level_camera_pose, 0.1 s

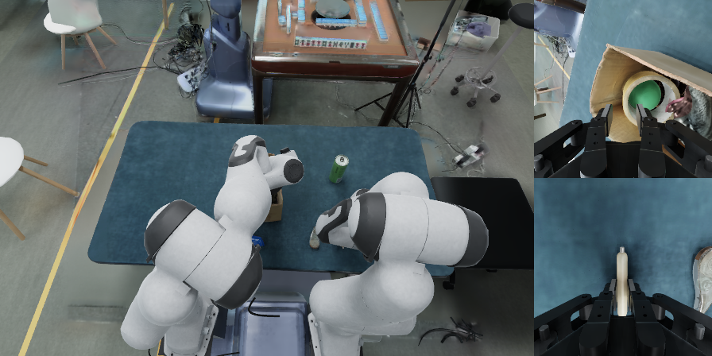R 300 1110 398, 0 100 0, -100 0 2, 12. L -22 962 618, -30 79 54, 39 62 -68, 30. Camera 1136, 0 86 51, 100 0 0
R575777349500600500400500502012 L494741405470579554539562432030

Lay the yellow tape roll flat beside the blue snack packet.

R575777349500600500400500502000 L493746407469578554539562432030
